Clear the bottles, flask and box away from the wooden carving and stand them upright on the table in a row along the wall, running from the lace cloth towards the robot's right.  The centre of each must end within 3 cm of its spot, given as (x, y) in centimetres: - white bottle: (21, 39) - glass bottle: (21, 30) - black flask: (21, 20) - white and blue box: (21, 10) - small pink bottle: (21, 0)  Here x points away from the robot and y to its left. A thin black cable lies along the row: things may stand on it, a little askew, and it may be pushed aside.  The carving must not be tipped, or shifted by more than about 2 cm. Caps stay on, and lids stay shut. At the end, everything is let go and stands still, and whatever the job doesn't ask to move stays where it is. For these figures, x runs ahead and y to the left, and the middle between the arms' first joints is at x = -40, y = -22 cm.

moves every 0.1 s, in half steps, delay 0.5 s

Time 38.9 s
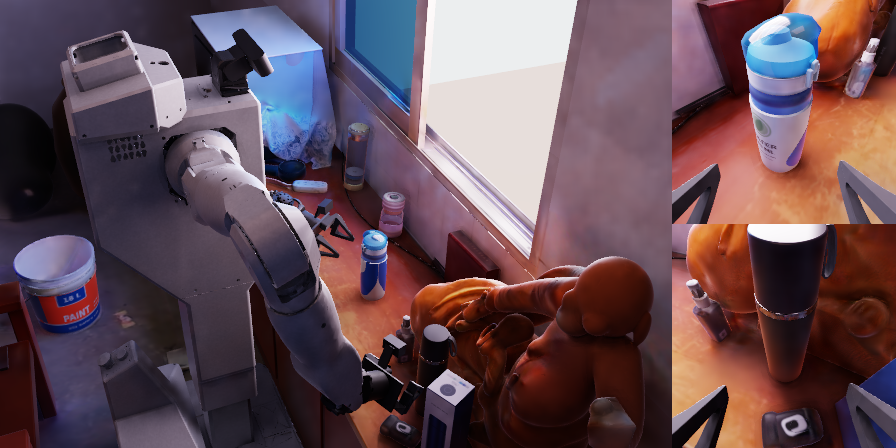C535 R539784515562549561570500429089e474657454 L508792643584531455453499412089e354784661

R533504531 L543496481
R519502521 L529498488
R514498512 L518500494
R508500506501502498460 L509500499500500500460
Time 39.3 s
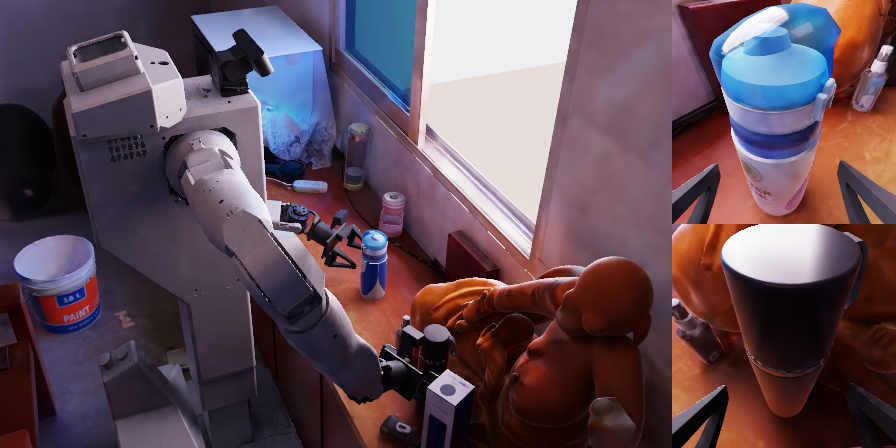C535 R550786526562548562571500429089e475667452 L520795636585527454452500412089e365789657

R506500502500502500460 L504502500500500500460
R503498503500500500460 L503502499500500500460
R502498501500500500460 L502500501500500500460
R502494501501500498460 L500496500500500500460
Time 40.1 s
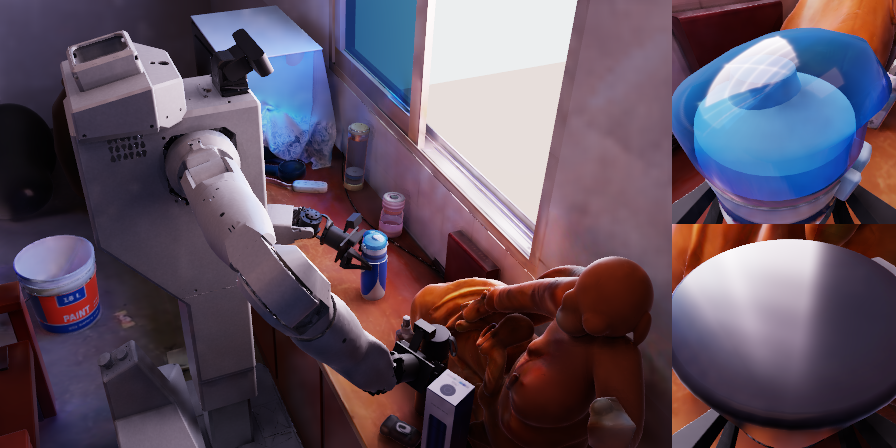C535 R555788531563548561570500429064e477673451 L528794632585525454452500412070e373792655

R503436499 L495442507
R506450500 L497458507
R507464503 L499472508
R507478505 L502482512
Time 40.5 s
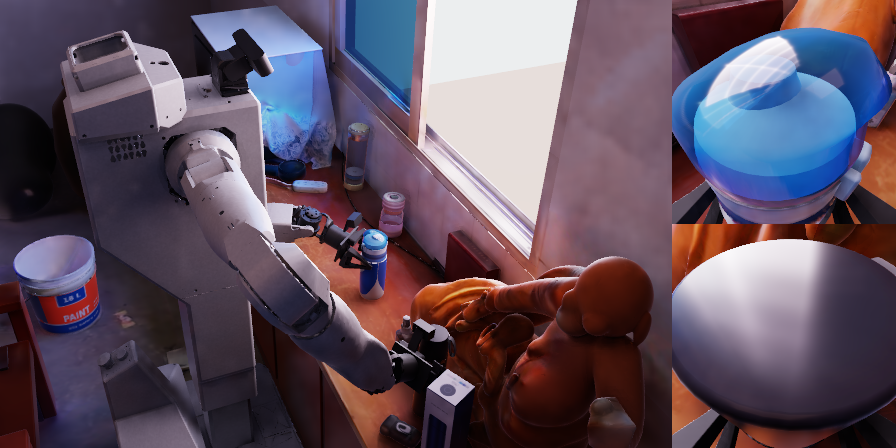C535 R554787530562549561570501428064e477671451 L527793632585527454453499412070e373792655

R505484509 L502486510
R506486507 L502488510
R507486505 L502486510
R507486505 L502488510
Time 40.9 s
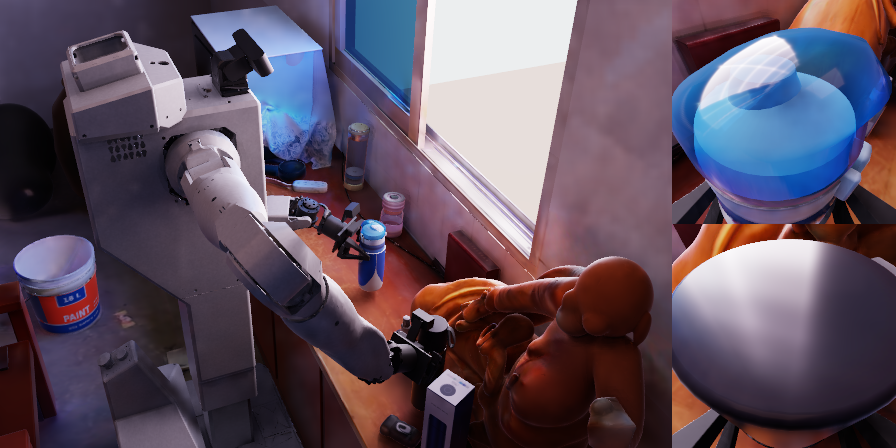C535 R553779529562550561570500428064e474663452 L526785631585526454452499412070e373792655

R507486505 L502488510
R505488504 L503490508
R503492503 L501492503
R501498503 L502496501
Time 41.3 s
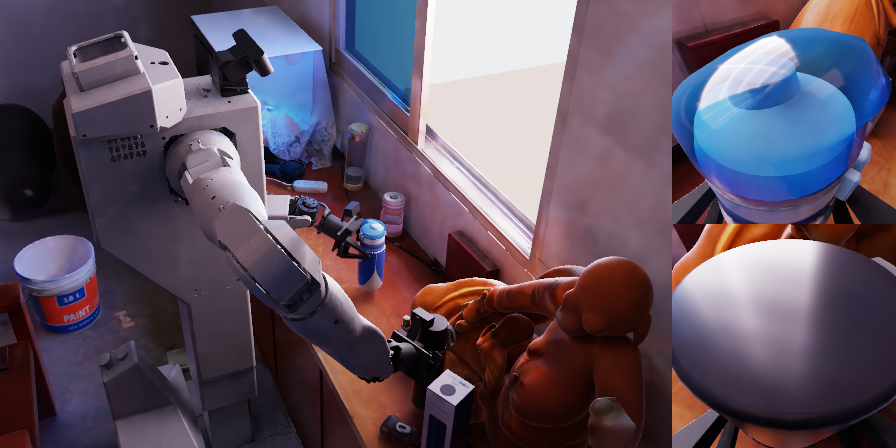C535 R553778529562550561570500428064e474663452 L526785631585527454452499412070e373792655

hold
hold
hold
R495500507500500500504 L499500508500498500504
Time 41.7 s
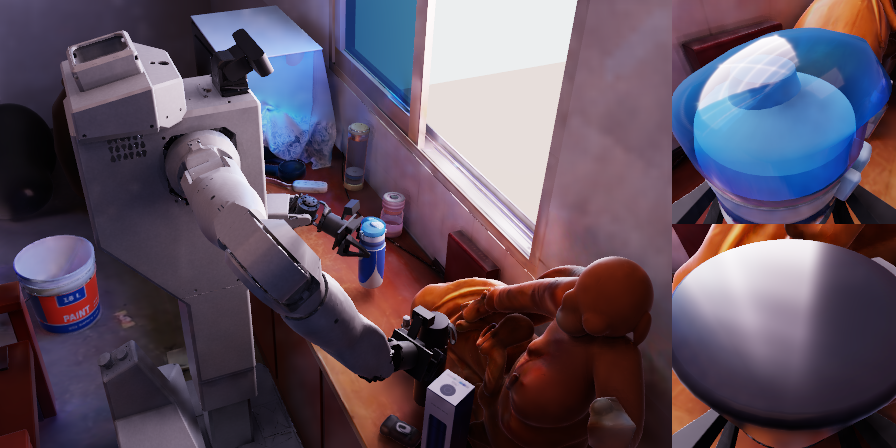C535 R554777529563548561570500428064e474662452 L526784632585526454453500412070e373792656

R489500511 L496500514
R471502529500498500500 L489500537500492500500
R454504542500494500500 L482500553500488500500
R428506563501492503500 L476502579498482499500
R414508575499494502500 L471504596497478501500
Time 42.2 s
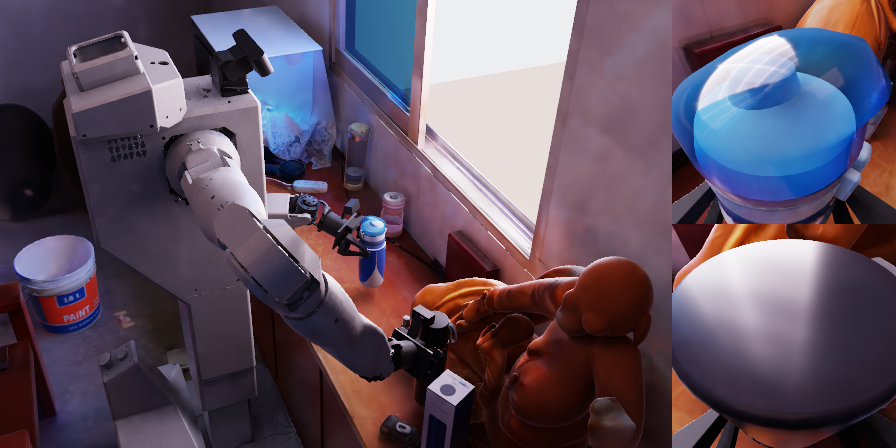C535 R554777530563548561570500428064e474662452 L526783633585525454453500412070e373791656

R408508591500494504500 L464504611499474502500
R404510601500494504500 L462504612499474502500
R410508606501494503500 L462502612498474499500
R415508610501494503500 L461502614498472499500
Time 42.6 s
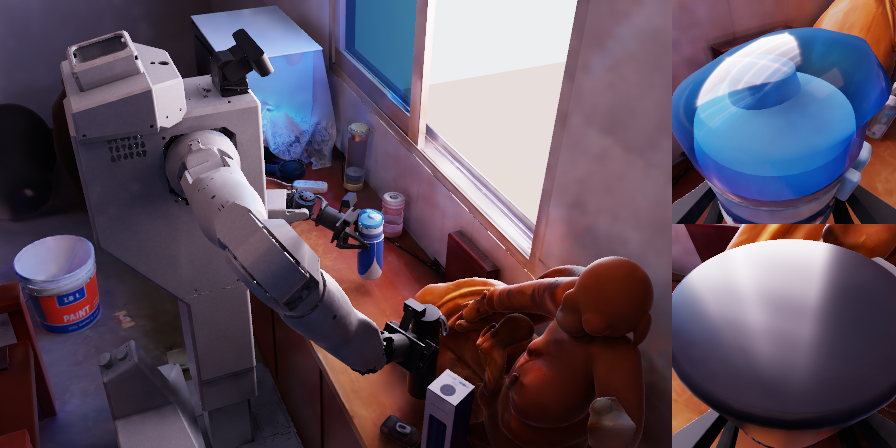C535 R549776536562547562571499430065e474663452 L525782642588524459458500409070e370791656

R431506608 L461502614498472499500
R443502606 L460500611496472498500
R456500599 L462500612496470498500
R465500594504496502500 L461502614498468499500
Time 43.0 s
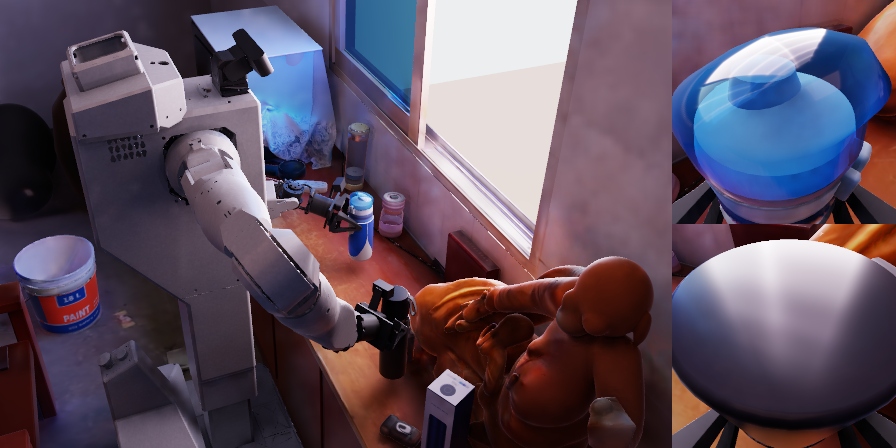C535 R532777553560548564573498432065e476668452 L518782665594524476475499403070e363788655

R476500589504494502500 L462504612498470499500
R483496588503492499500 L459504613496472498500
R490494587503492499500 L458504615498474499500
R492494588503492499500 L460502616498476499500
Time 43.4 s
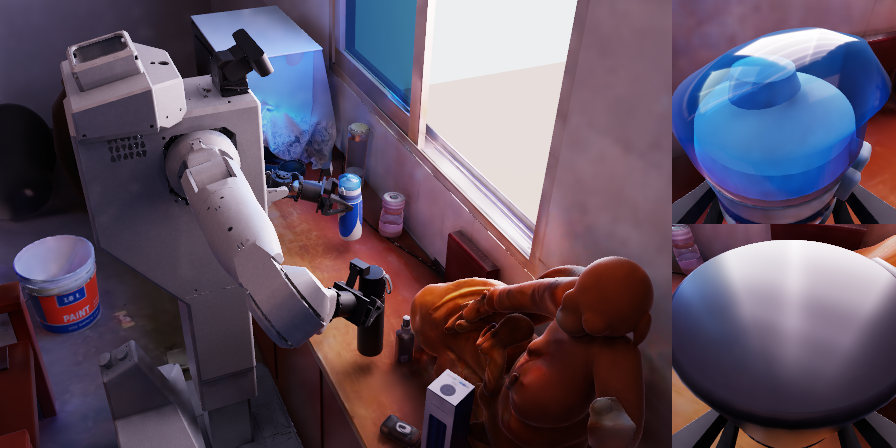C535 R521778572559549564574498433065e480685451 L511782690597523495496498400070e358787653

R498494588503492499500 L463500615499476497500
R500496587503492499500 L462498616501476498500
R503494590503490499500 L464500617500478500500
R503494590501488498500e511606557 L466500618498478499500
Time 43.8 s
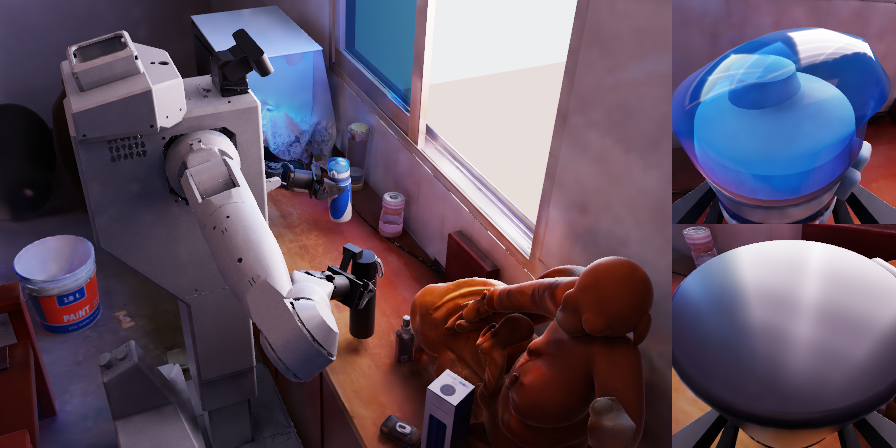C535 R517778589557549566576499435065e484706455 L503782714596522515517496401070e359787650

R506494594501488498500e511604563 L469500621501478498500
R499498595502488501500 L471498620501478498500
R493506599501486503500 L479498623500480500500
R502492603503486499500 L486496626500480500500
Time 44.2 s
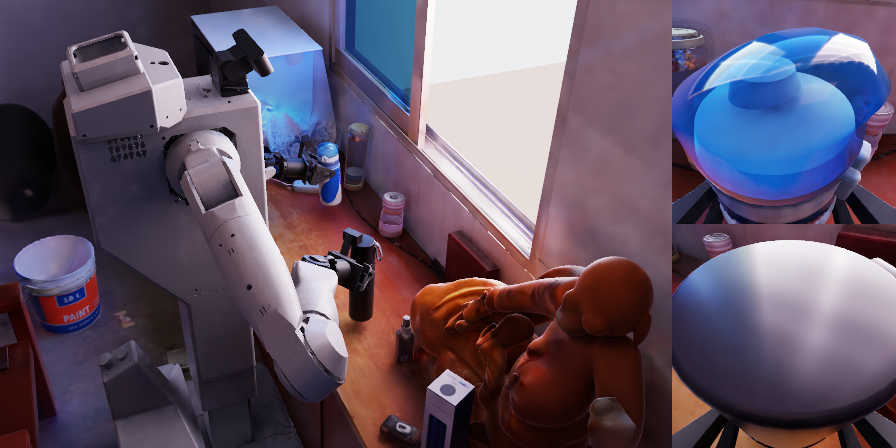C535 R517779605553549569580500439065e488725462 L494782738593521531533495406070e362788653

R506484604503486497500 L505496623501482498500
R504488606503486499500 L519496621501484498500
R498490608503486499500e517572598 L538498601501488498500
R496490609503486499500e515568604 L549496585502492496500
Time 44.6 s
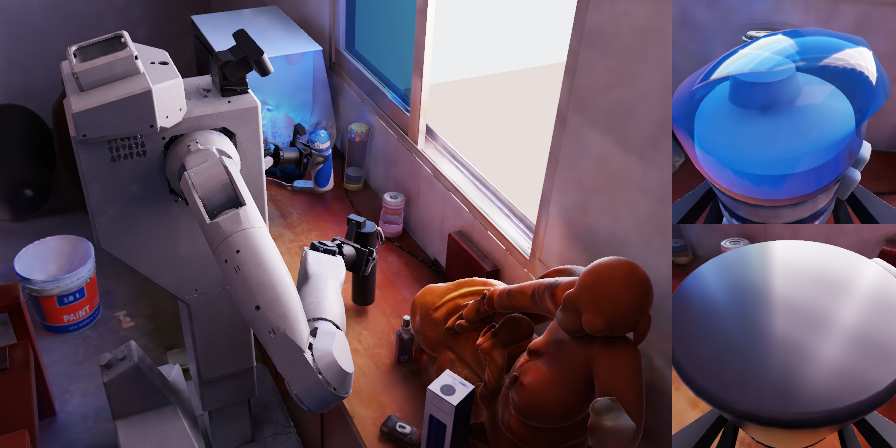C535 R519779621547550573584500446065e491743474 L488782762587520545547494412070e368790659

R490492613503488499500 L551506560
R488492616501486498500 L549518542
R488486616503488497500 L538532523502500501500
R491484615503490497500 L527538513
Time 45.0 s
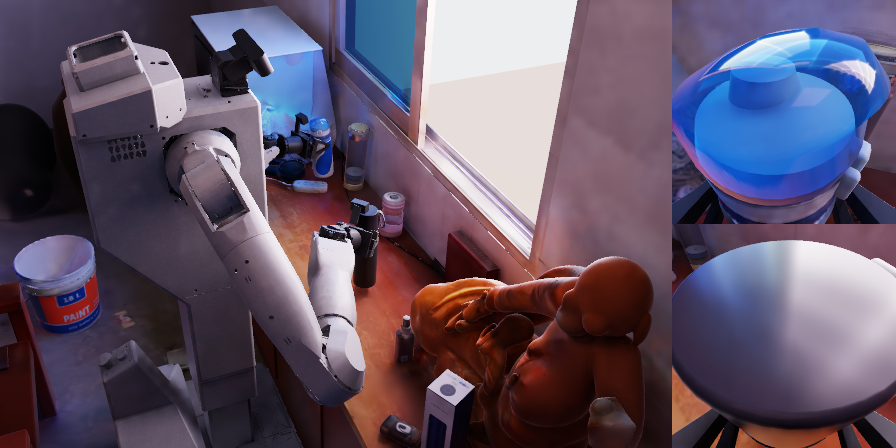C535 R521779640541549577588500453065e497756490 L488784786581520555558493419070e378791671

R487488614503492499500 L516538502
R483490612501492498500 L510538498
R483486614501494498500 L506526496
R484486615501494498500e500520615 L509518495
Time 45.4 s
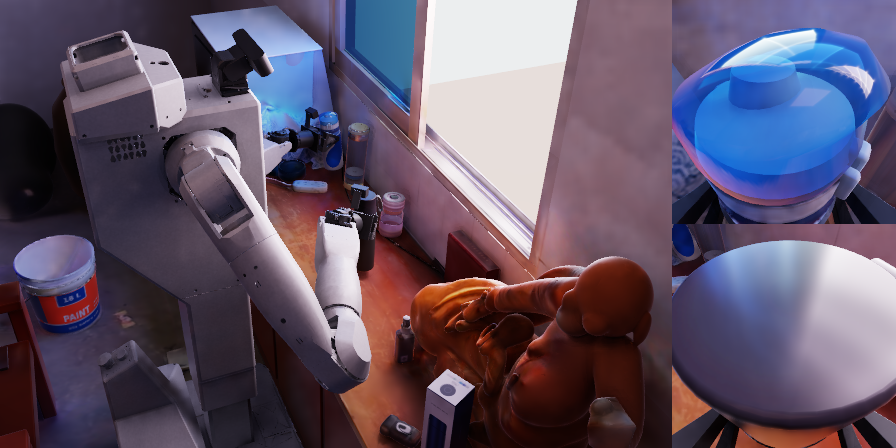C535 R520780661534549580592500461065e500767510 L496785798579518559560493421070e388790680

R486486616 L509510493
R484488615 L509504493
R488486616 L509502493
R492482618 L508502492
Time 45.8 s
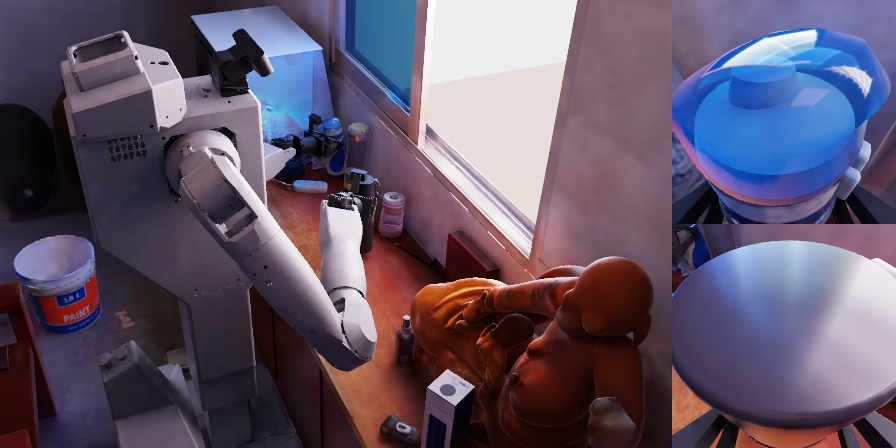C535 R519780682531549581594500465065e503772531 L498792800579518559561493421070e391790681

R497480616 L507502494
R498480614 L503502497
R498482610
R500482604
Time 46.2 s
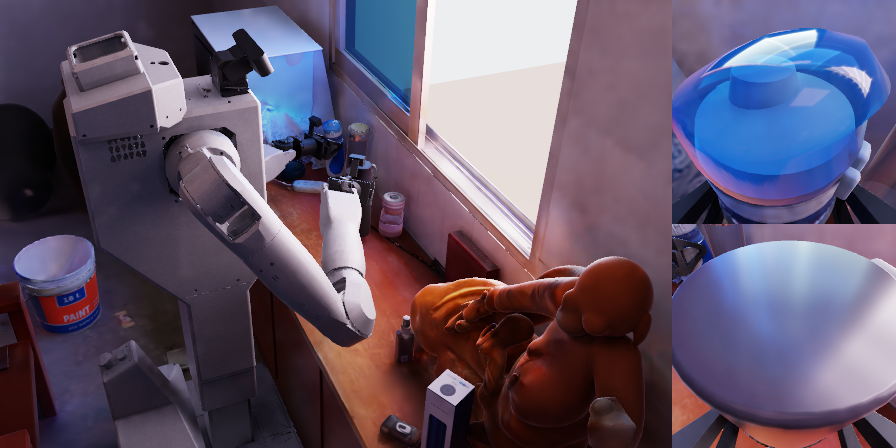C535 R518780703530549582594500466065e503774552 L498793800579518559561493421070e391790680

R500484598 L501502498500500500515
R500484593 L499502497499500502515
R499488584 L498504499497500501511
R498490577 L498508499
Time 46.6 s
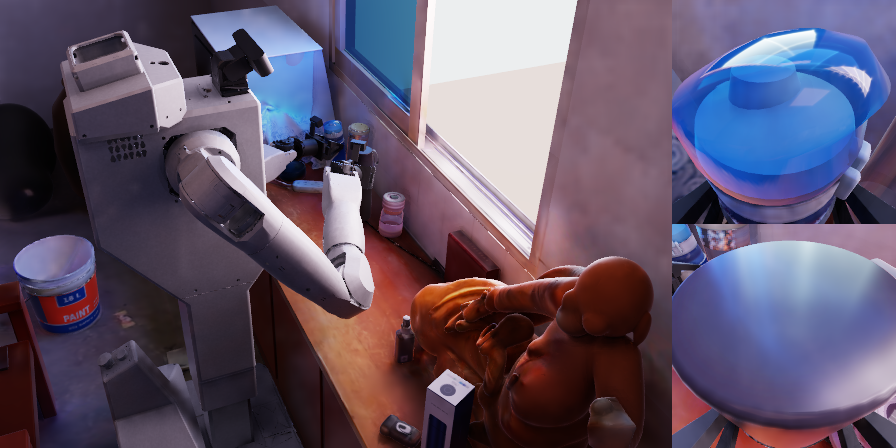C535 R519780724530549582594500466065e503772573 L499793800579518559561494421070e391790680

R495496563 L491508496
R497502553 L486504492
R495512539 L464498476
R494520530 L442496463
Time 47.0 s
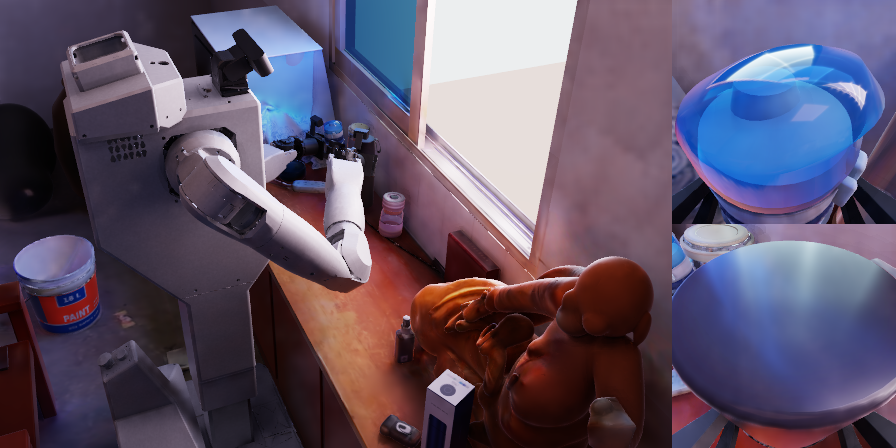C535 R522779741530549582594500466065e502767589 L499792800579517559560494420083e391790680

R492522520 L415496449
R493524512e502492510 L401496441
R492514508e507492503 L399490436
R496504505 L403488436
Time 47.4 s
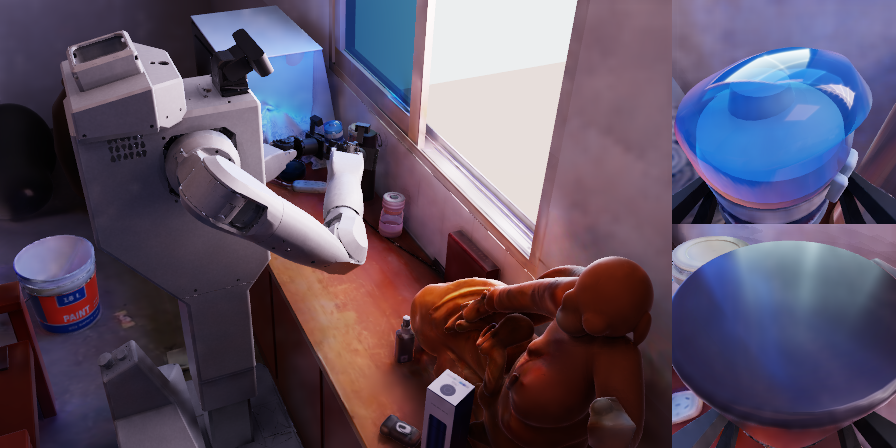C535 R523781752530549582594500466065e500762599 L499792798579517558560494420084e389790679

R497500503 L418490446499498502507
R495500502 L431492458499498502507
R493502501 L452496475
R492502503 L468496489
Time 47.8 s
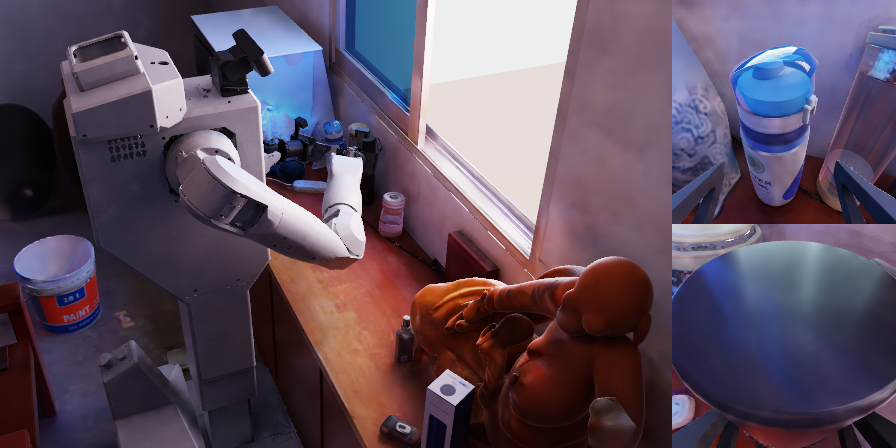C535 R523787755530548582594500466065e499761602 L485788788580517558560493420084e377791669

R493500501e509492499 L483498499
R495500502e511492500 L488498504
L490498504
L490498504
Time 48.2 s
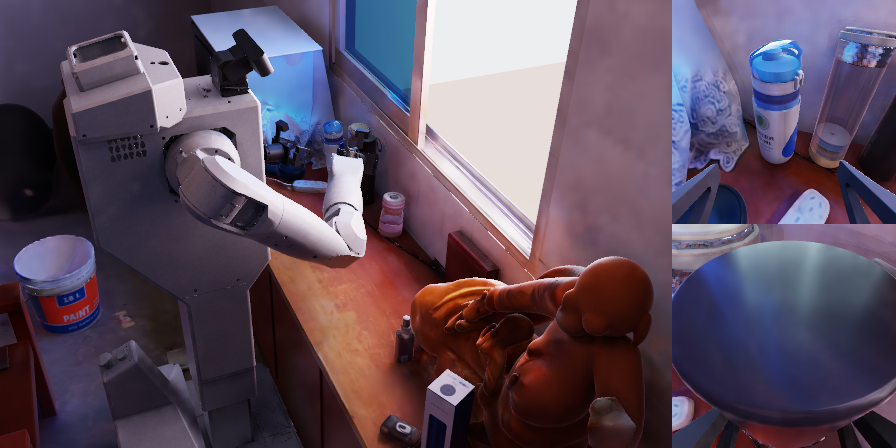C535 R523787755530548582594500466065e500760602 L471786777579518558560494420089e366789658

L492500503
L497502501
L497500501
hold
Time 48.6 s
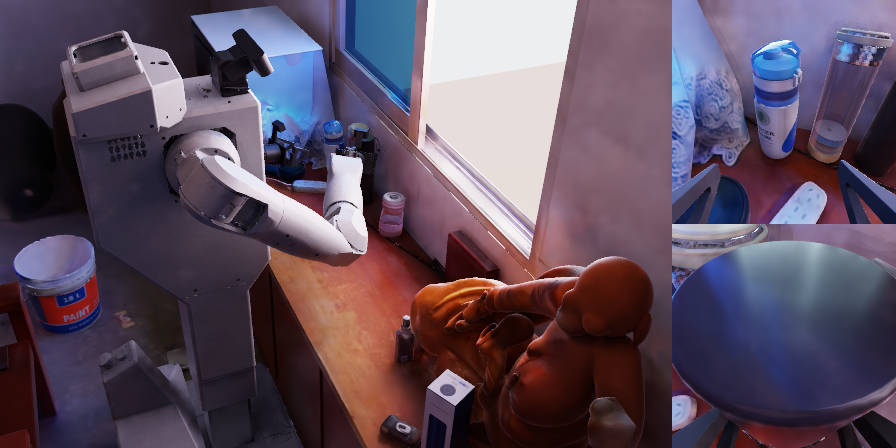C535 R522787756530548583594499467065e500760603 L469786776579518558560494420089e364789656

hold
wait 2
R498500499500500500518
R498500499500500500518
R499502497500500500513
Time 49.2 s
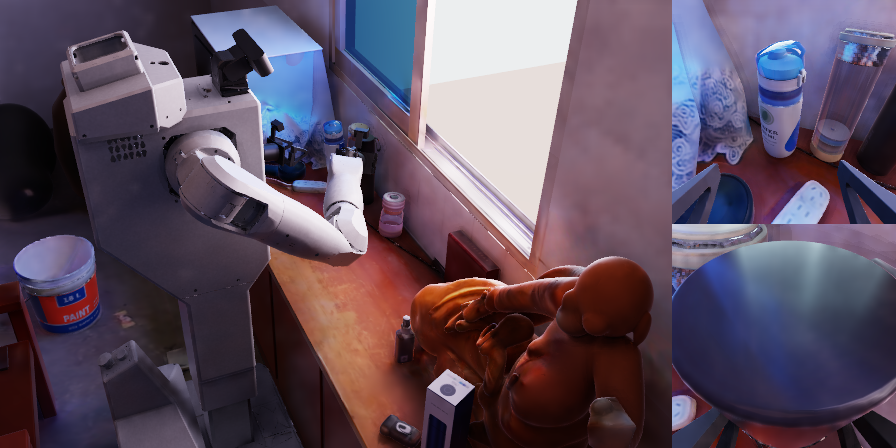C535 R522787756530548583594499467065e500759603 L468785777579518559560494421089e363789656

R502510496
R500510494
R498508490
R495506481
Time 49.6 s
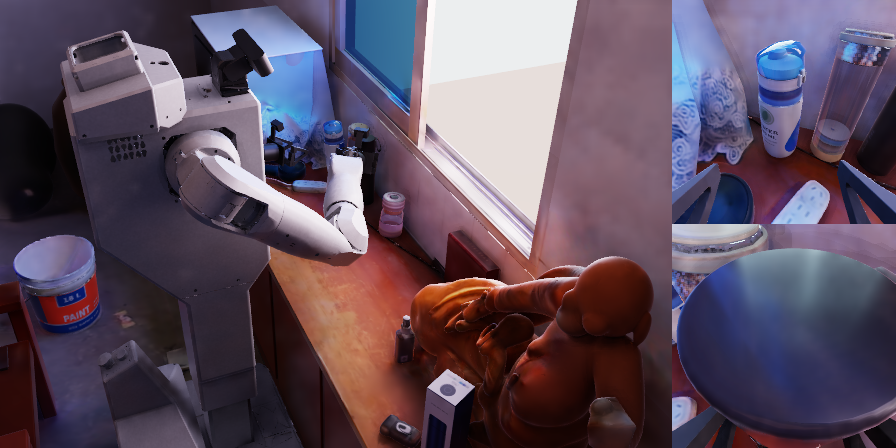C535 R522786756529547583594499467075e501759602 L468785777579518559560494421089e363789656

R492504473e516506472
R491504455e520512456
R491502444
R497496429
R499504419
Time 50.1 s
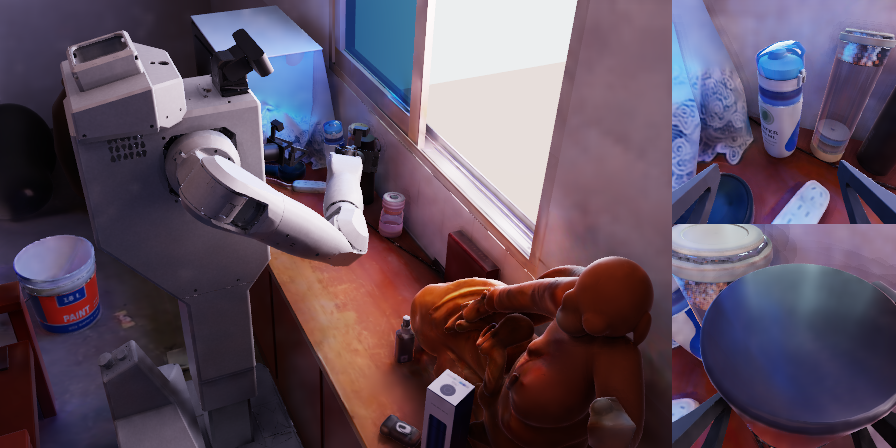C535 R521785756530547583594499467081e501760601 L468785776579518559560494421089e363789656

R506506407499500502508
R516504400497500501508
R525504393497502501505
R530502391e505526396
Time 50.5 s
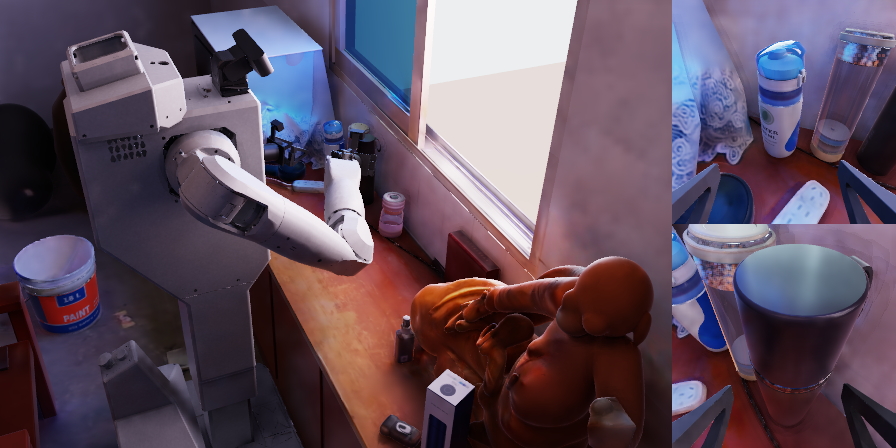C535 R519784748530546584594499467081e504762593 L468785776579518559560494421089e363789656

R528504391e499526393
R522510390
R518512390
R522506390
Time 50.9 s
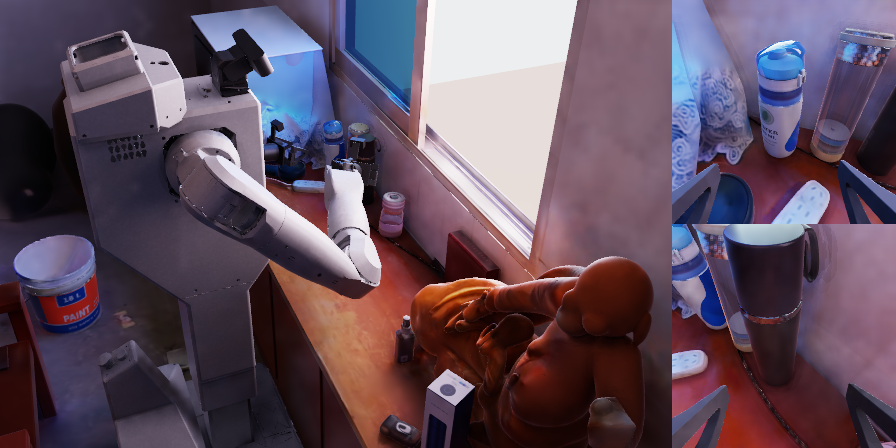C535 R520783731529547584595500467089e508766577 L468785776579518559560494421089e363789656

R522502390e494502391
R519504388e487502391
R509512391
R502516390
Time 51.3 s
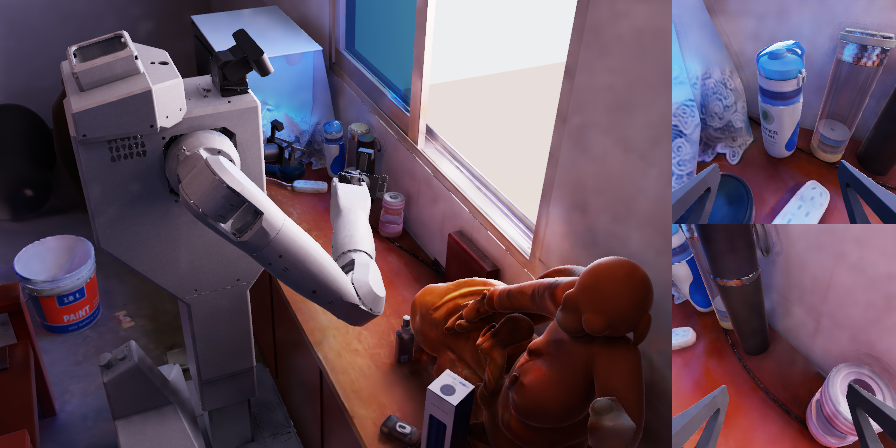C535 R525781710530547583594500466089e510769557 L468785776579518559560494421089e363789656

R504508393
R505504394
R500506396e472480395
R496508396e465478397
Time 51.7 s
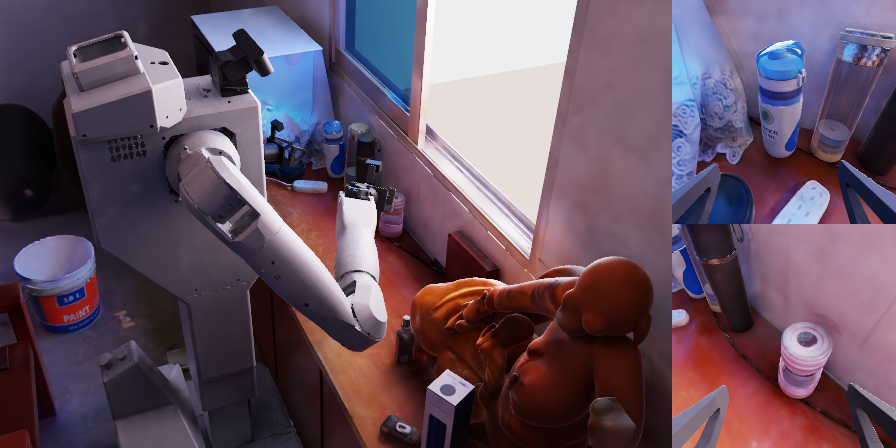C535 R530780690530546583594500466089e509769537 L468785776579518559560494421089e363789656

R490514398
R488514400
R493510402
R497506403
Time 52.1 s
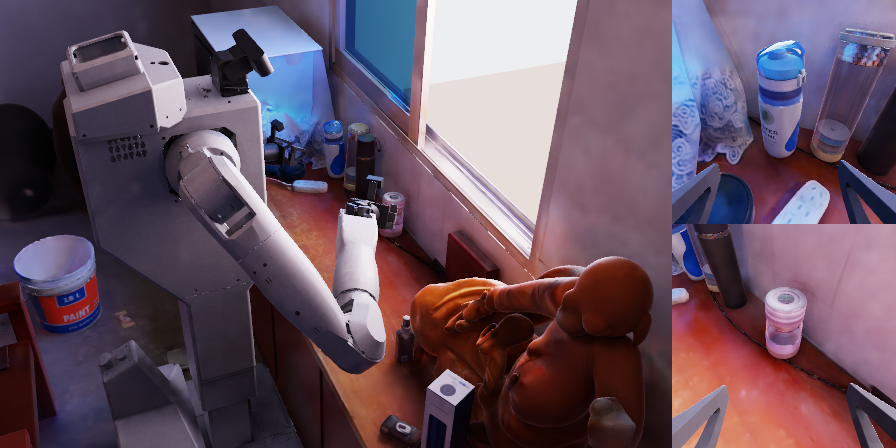C535 R530780670530547583594500466089e507764517 L468785777579518559560494421089e363789656

R494506404
R493508404e464444411
R494508406e462440415
R491512407
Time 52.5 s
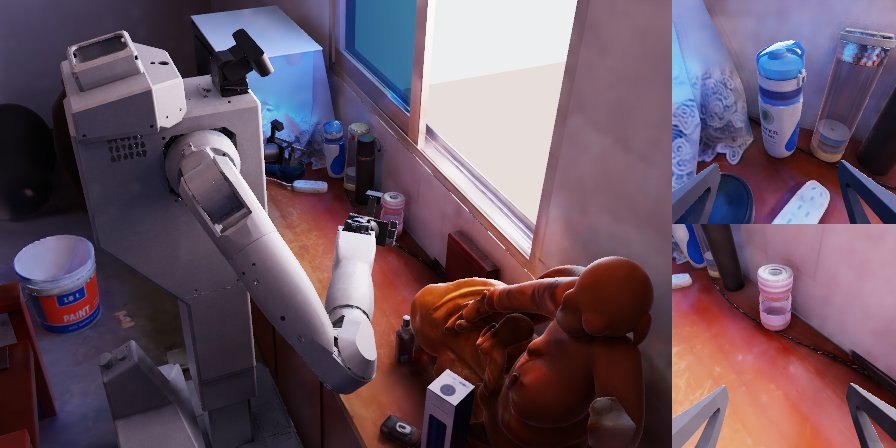C535 R529781651529547583594500467089e502758498 L468785777579518559560494421089e363789656

R488512408
R496508407
R497504408
R496506407
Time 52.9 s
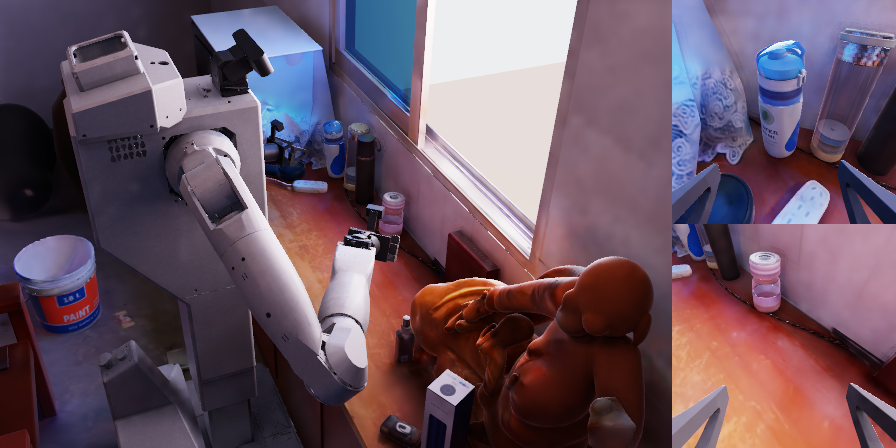C535 R529780634530546583594500466089e497747481 L468785777579518559560494421089e363789656

R496506407
R498506406
R498504406497502501500
R497504403
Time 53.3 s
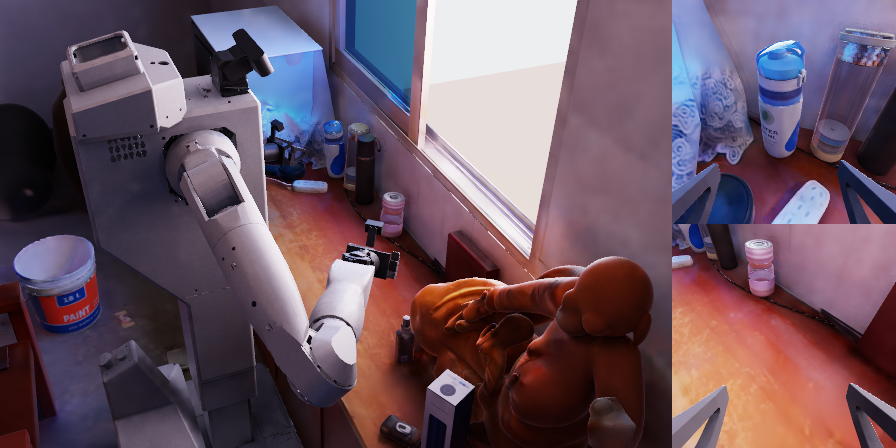C535 R528781617530547583594500466089e492732467 L468785777579518559560494421089e363789656

R494506404497502501500
R497506436
R498504432497502503500
R496502416498504504500
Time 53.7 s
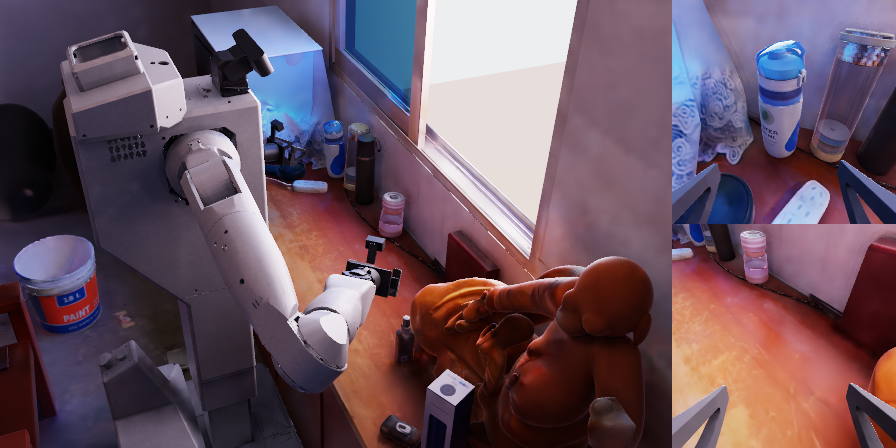C535 R528781600530546583594500466089e487712458 L468785777579518559560494421089e363789656

R497504388497506503500
R501506374495506502500
R501502420e497420507
R500502418496506500500e499422513
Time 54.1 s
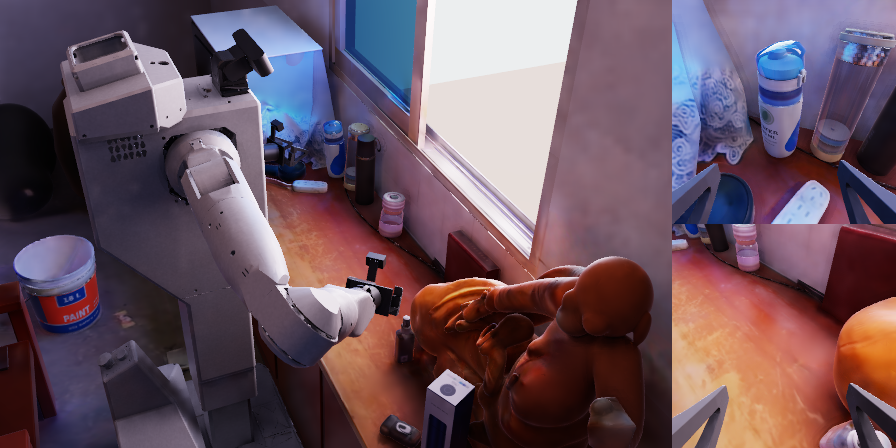C535 R528781584531547583593500465089e484693453 L468785777579518559560494421089e363789656

R490502394498508504500
R487510356495512507500
R503502347492514503500
R503494358496514500500
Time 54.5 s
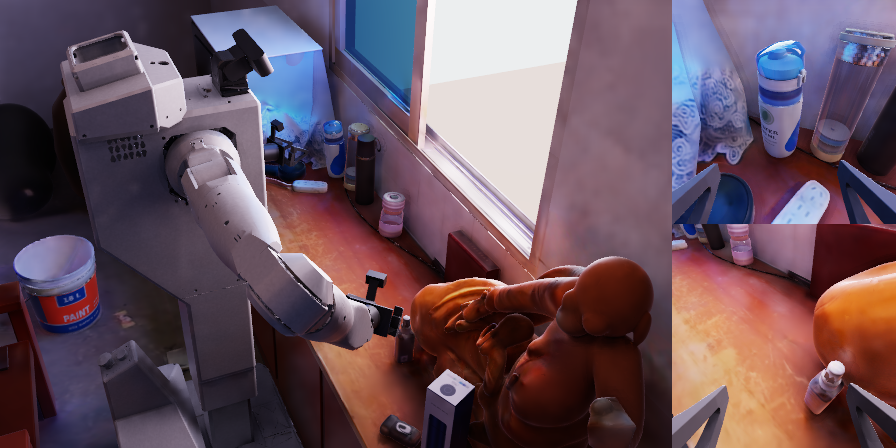C535 R528781565533547581592501461089e480676452 L468785777579518559560494421089e363789656

R500492359497514501500
R499494358497514503500
R509490359495516502500e457466499
R517488362494518500500e445476492
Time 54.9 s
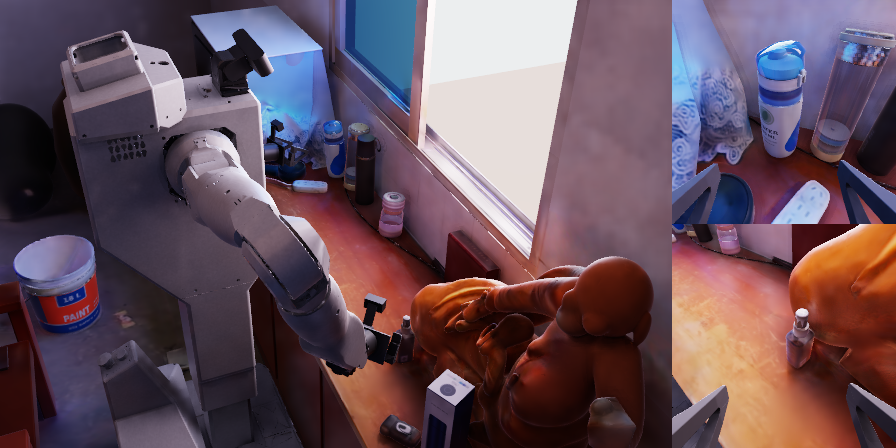C535 R526781544538548579589504455089e478660455 L468785777579518559560494421089e363789656

R536478361496520498500e442486489
R553474357495522496500
R560474378494518493500
R555478406495514496500e460508487
